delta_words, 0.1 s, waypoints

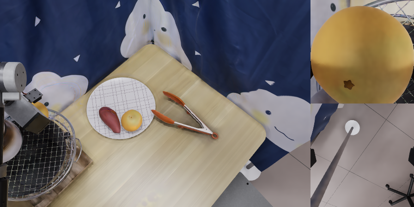R 429 611 522, 5 100 -3, 19 2 98, 82. L -331 643 296, -9 97 21, 76 21 -61, 65. Camera 868, 0 89 46, 100 0 0

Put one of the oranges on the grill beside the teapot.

R right 0 tipaway 0 L left 3 down 4 near 5 tipaway 1 ccw 1 close 6
